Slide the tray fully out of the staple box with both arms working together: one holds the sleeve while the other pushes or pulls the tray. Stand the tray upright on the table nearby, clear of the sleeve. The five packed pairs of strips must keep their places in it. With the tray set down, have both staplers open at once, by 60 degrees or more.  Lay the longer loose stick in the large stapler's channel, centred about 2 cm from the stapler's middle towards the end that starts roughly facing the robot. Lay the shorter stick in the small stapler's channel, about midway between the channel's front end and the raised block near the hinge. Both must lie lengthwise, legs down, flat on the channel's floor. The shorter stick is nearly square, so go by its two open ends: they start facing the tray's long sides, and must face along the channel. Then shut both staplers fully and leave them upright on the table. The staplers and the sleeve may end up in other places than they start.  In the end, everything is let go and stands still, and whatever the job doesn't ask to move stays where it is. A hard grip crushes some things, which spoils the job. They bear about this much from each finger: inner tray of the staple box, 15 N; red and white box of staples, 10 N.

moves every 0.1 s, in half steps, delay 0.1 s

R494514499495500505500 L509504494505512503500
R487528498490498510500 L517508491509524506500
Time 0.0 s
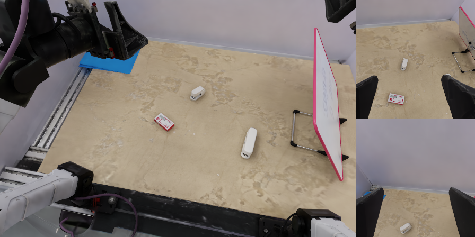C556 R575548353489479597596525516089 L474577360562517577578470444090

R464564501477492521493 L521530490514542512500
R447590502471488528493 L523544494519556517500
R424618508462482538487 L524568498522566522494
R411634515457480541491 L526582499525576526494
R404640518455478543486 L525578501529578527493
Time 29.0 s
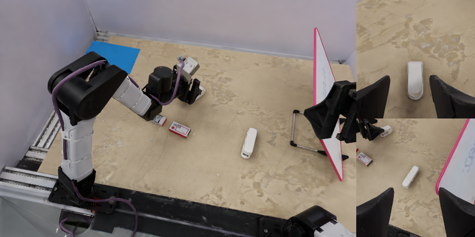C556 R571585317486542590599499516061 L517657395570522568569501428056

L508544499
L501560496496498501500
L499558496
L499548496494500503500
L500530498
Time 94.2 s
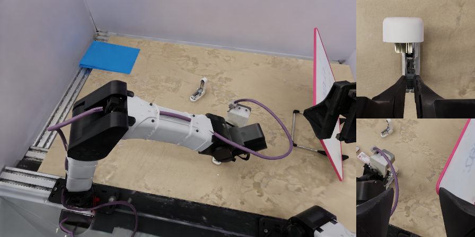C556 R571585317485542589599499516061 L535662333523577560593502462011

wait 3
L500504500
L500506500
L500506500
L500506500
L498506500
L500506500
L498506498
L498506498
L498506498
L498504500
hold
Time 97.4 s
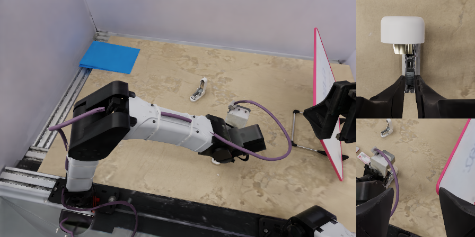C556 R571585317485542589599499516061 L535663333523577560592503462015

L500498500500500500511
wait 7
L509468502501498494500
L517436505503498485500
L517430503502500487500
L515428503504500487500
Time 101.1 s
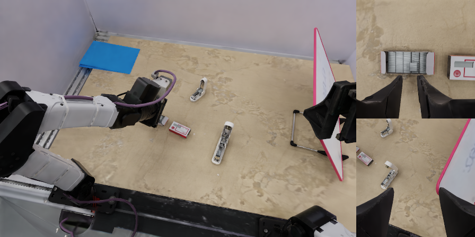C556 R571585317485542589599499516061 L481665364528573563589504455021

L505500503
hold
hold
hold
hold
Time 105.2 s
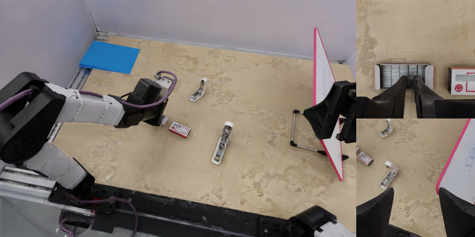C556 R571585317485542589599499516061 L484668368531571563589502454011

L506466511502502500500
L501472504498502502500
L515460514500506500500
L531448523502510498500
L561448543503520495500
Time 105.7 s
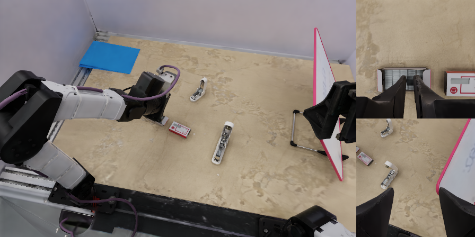C556 R571585317485542589599499516061 L486665370531572562588502453011

L584458559504528497500
L605480572500536500500
L616494576498540502500
L621494579500540500500
L619490579502538498500
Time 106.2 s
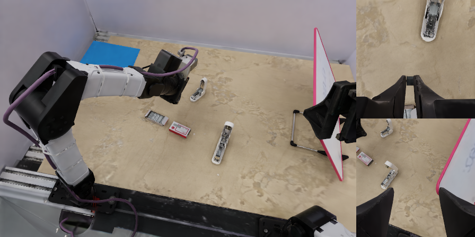C556 R571585317485542589599499516061 L503659385541571557580502440011

L592506558500530498500
L568522538498524500500
L537526513496516501500
L521520504498510500500
L513502502
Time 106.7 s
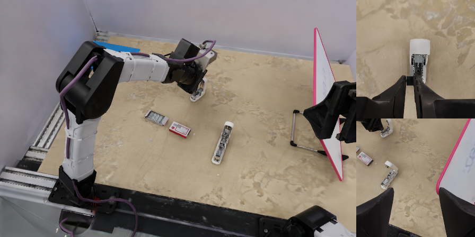C556 R571585317485542589599499516061 L517664395548573550571502430011

L513488504503504495500
L513486504503504495500
L513486504503502495500
L513486504503502495500
L513486504503502495500
L513486504503502495500
L511490502
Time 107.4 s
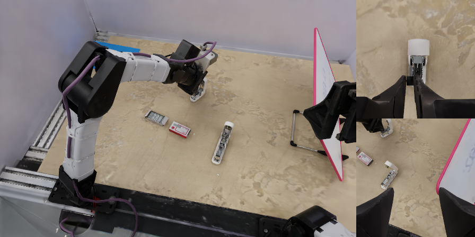C556 R571585317485542589599499516061 L518665396548573549570502429011

L508492500
L506494501
L504494501
L503494504
L503494504
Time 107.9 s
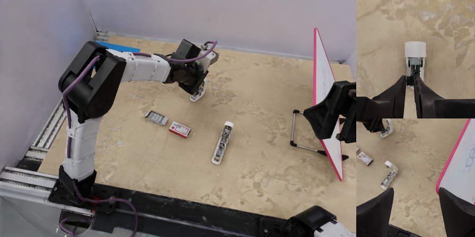C556 R571585317485542589599499516061 L519664395549572549570501428011

L500496502
L500496502
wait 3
L500498500
L502498500
L506500499
L508502499
L509506496
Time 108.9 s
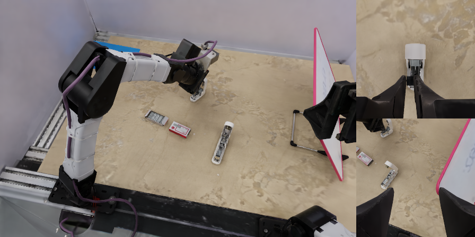C556 R571585317485542589599499516061 L519663396550572549570501428011

L507510497
L504514497
L500516498498500500500
L498516500
L496518499
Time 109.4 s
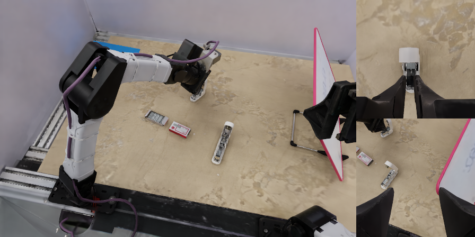C556 R571585317485542589599499516061 L521663395551571549569501427011

L495518497
L495518497
L495520497
L495518497
L495514497
L495508497
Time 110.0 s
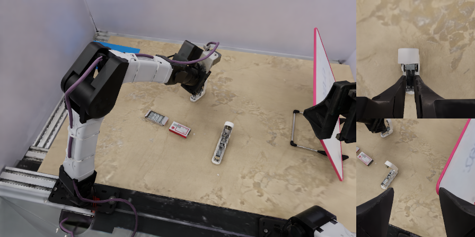C556 R571585317485542589599499516061 L521664395551571549569501427011

L495504497
L495502497
L497502496
L497502496
hold
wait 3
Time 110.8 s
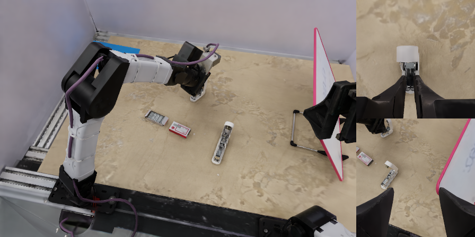C556 R571585317485542589599499516061 L521665395550572548568501427011

hold
L498496502
L498496502
L498496502
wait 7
L498498502
L497496505
L497496505
L497496505
L496496503
L498496502
hold
hold
hold
hold
hold
L500496502
L500496502
L502496502
L502496502
L502496502
L502496502
L502496502
L502496502
L502496502
hold
hold
hold
L500502500
L500506500
L500506500
L500506500
L500506500
L500506500
L500506500
L500506500
L500506500
L500506498
L500508498
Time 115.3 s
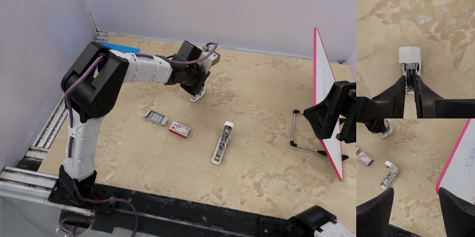C556 R571585317485542589599499516061 L521665395551571548569501427011

L497508496
L497510496
L497510496
L497510496
L497510496
L497508496
L497506496
L500504498
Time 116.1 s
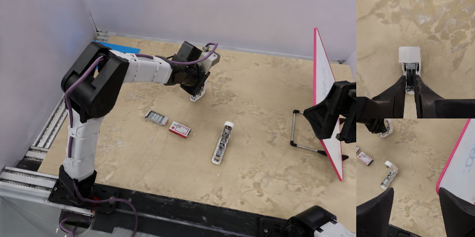C556 R571585317485542589599499516061 L520665395551571548569501427011

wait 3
L500504500
L500506500
L500508500
L500506500
L500506500
L500506500
L500506500
L500506500
L500506500
L500506500
L500504500
hold
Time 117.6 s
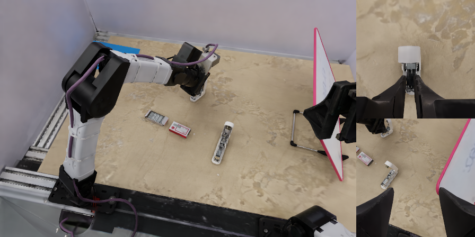C556 R571585317485542589599499516061 L520666395551571548569501427011

hold
hold
L500502498500500502514
hold
hold
L496502501500498500490
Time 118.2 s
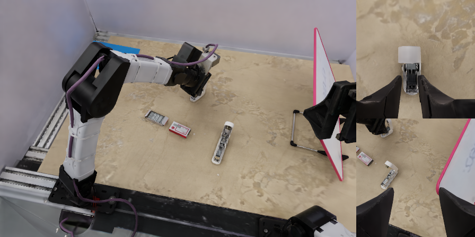C556 R571585317485542589599499516061 L520666395551571548569501427024

L496500503500498500489
L496498503500498500492
L500498500
hold
hold
L498498500500498500514
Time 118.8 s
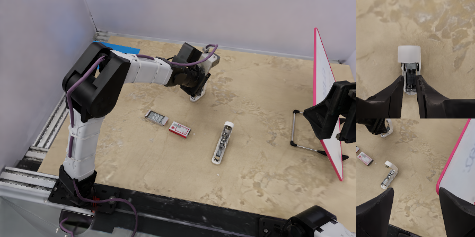C556 R571585317485542589599499516061 L520667395551572548569501427017

L498498500500500500511
L500498500500500500508
hold
hold
hold
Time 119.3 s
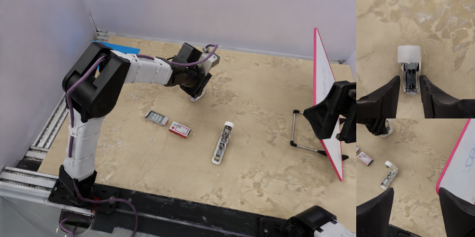C556 R571585317485542589599499516061 L520667395551572548569501427028

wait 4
R498502509503500495500 L506458509505500495500
R495504519506500489500 L514418518512500490500
R475524541505492475495 L511414514510500490500
R456544559503484463495 L510410512511500492500
R432570580501476449494 L503434504502500500500
R416586593499470441494 L495466493491500508500
R409594599498468437495 L490460490485498515494
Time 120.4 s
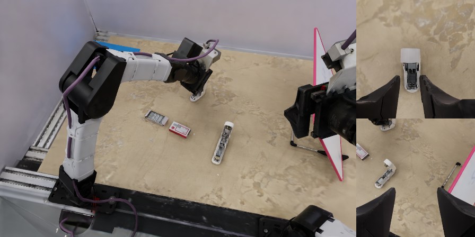C556 R562593324481546587594484529056 L521662396551571548569501427028

R409592599500466437494 L488448488479498520494
R407572599507466442494 L502434502481498520488
R405556599510464445494 L514440512479498520490
R405562599510464443494 L529466523483498517489
R408568597507464442494 L540488529486500513493
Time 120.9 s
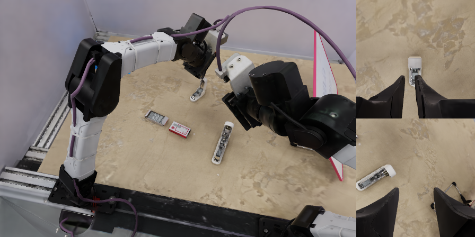C556 R542614341482561578571454552046 L524647400546576546569501428013

R410576594505464438494 L542510529491500508495
R408574595503462438494 L544518530496500503500
R409570592503462438494 L527540515496500503500
R413572590501462439494 L513556502495500505500
R443540564504472457494 L505544493494500503500
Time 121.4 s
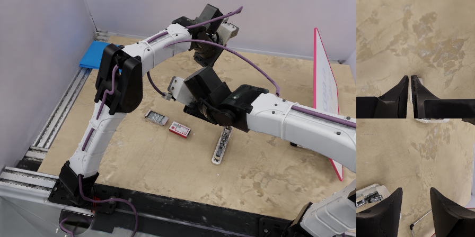C556 R523637357491572569534437570037 L531650408544578543569501427005

R472508538505484473494 L505528495
R497476517508492488494 L510516498
R501460514511498496494 L510510500
R502466510510500498494 L510508500
R501470508508500499494 L510508498
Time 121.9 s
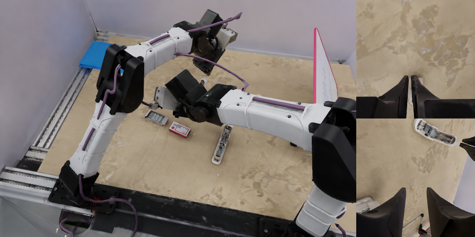C556 R517644362494574567516434574027 L531653407543580542569501427005

R499472506506502501494 L508508499
R499476504506500501494 L506508499
R500484500504500501494 L502508500
R504492497500500500494 L500504500
R504500497498500500494
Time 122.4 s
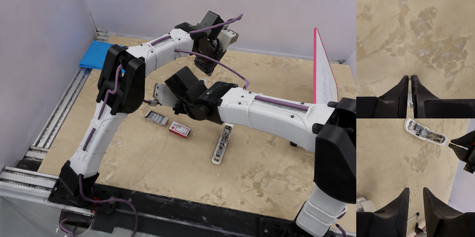C556 R517640364495571570516431571018 L532654407543580542569501427005

R504506497498500500494
R504508497498500498494
R504506497498500500495
R504506497
R504506497
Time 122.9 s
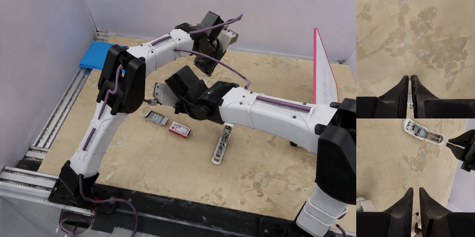C556 R517639364494571570517431570008 L532655407543580542569501427005

R502506498
R501506496
R501508496
R501508496
R499508496
R500506498
R498504498
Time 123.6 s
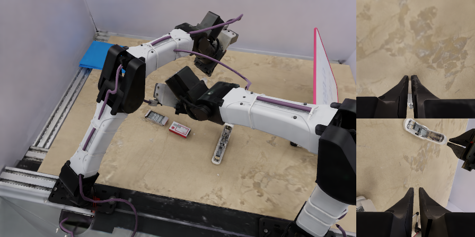C556 R517639363495571570516431571007 L532655407543580542569501427005

R498504500
R498504498
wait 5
R493502507502500502500
R488504514507498503500
R478518524511498504500
R471532532513496506500
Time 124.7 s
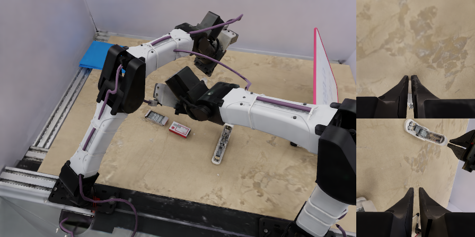C556 R517640364493570571517431570007 L532655407543580542569501427005

R467556539515494503500
R465576543514492499500
R461574552514492501500
R454558559517492503500
R457548565515494503500
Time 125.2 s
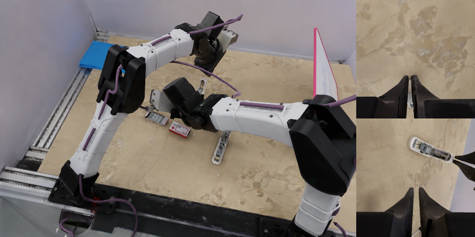C556 R512650368490566574516427567007 L532655407543580542569501427005

R466548567511494502500
R473544572506496501500
R478534579506498501500
R480522577507500503500
R481516571507500503500
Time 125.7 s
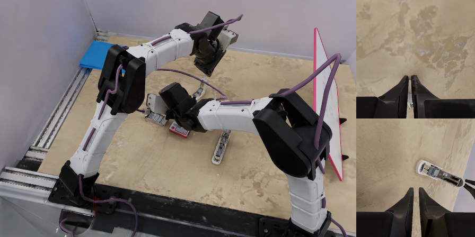C556 R508662377489565575513426566007 L532655407543580542569501427005

R488522557 L500500500
R497528547502500500500
R503534540500500498500 L500502498498500502500
R505534538499500496500 L500504498
R501524536 L500470500504500497500
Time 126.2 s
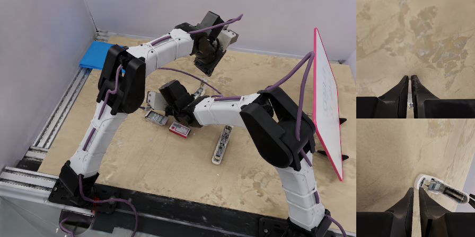C556 R507667383489566575513427567007 L532654407543580542569501427005

R498514535 L500442500509500492500
R494502532 L498448498507500493500
R493498528 L497450496509500492500
R495496525 L493456493507500493500
R497498525 L488466488507500495500
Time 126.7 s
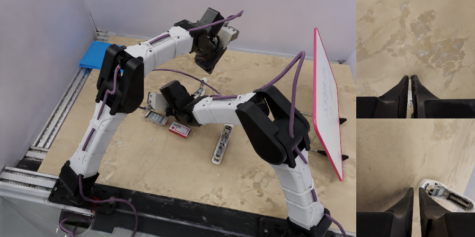C556 R507670385490567574512427567007 L532651407544579543569501428005

R496500523 L485474485505500495500
R496500523 L482480481505500495500
R498500521 L482478481507500495500
R500500512 L481478483507500495500
R501500506 L483498483504500497500
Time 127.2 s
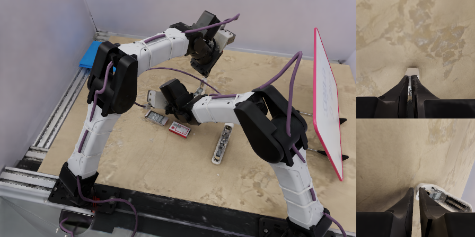C556 R507670387490566575512426566007 L528652402543580542569501427005

L481522485500500500500
L483528483
L480524481
L475524476496500503500
L475524476495500505500
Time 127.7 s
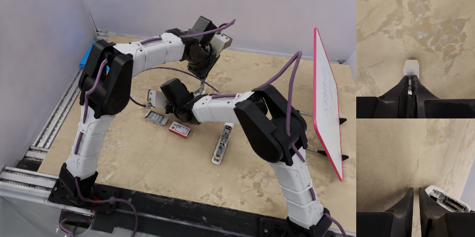C556 R507670388490565575512426566007 L525654400544579542569501427005

L483516485
L486508488
L490502492
L491498494
L493498493
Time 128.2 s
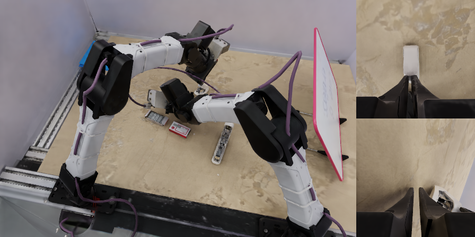C556 R507670388489565575512426566007 L524657398542581541569501427005

L493498493
L493496495
L498490500
L501484504
L503484506
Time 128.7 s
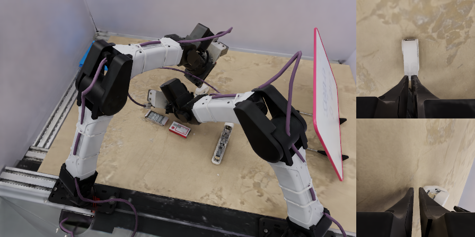C556 R507670388489565575512426566007 L522658396541582540569501427005

L503490506
L501498504
hold
L500504502
L500504500
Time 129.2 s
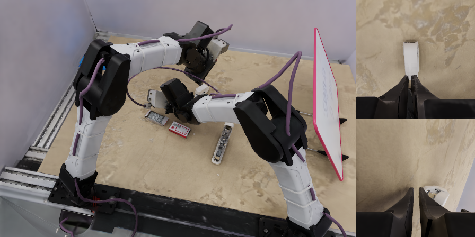C556 R507670388489565575512426566007 L523656397542581541569501428005

L500504500
L498504500
L498504500
L500504500
L500504500
L500504500
L500504500
L500504500
L500504500
hold
R499468496503502504500 L500504500
R499436494507502507500
R504430477507502507500
R507426460505504507500
R514428434503504506500
R521440417501506504500
R533442396497510507500
R546436386495514515500
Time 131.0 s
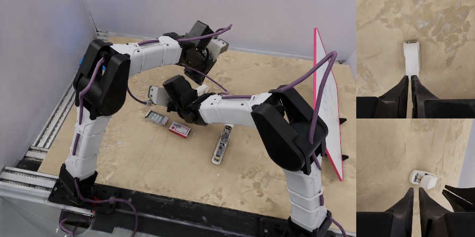C556 R509659381487563577516425564007 L523656397542581541569501428005

R570420385495526529500 L503472504505500495500
R588406386496534542500 L505442507510500490500
R603400387495540548500 L512436512517500485500
R610404384493542550500 L518430519523498479500
R614412383491542549500 L521426525533498469508
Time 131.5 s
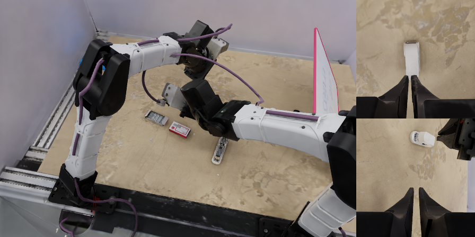C556 R521641361484560578540432561007 L523655398543580542569501428005

R616424381486542547500 L521432523540496462508
R615414389489540549500 L515440517545496457516
R615402395489540551500 L518436519550494452511
R611408396489538549500 L517430517553494447518
R604414395486534547500 L517424517555494445511
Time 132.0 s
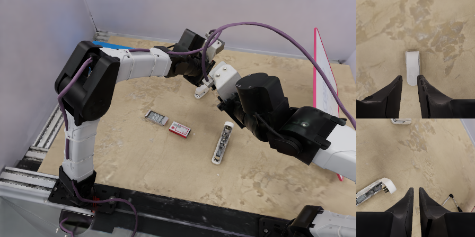C556 R541616343481552583573451547007 L523653398554564555570503428023

R594418403488532547500 L515448514551494448517
R586424406488530547500 L512472510546494451510
R579434412488526545500 L507478505541494456517
R571438413488524545500 L504478499537494458511
R561444425489520541500 L504488497527496471510
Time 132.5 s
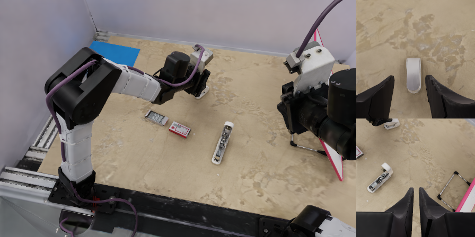C556 R559595327481544588593478531007 L522655397563539567572503431048

R551452435489518537500 L500510492517496481500
R541472456491516526500 L501510494508498488500
R533484469493514518500 L501504494504498491500
R517500481494506509500 L503498495503500493500
R506504487495502505500 L503498493503500493500
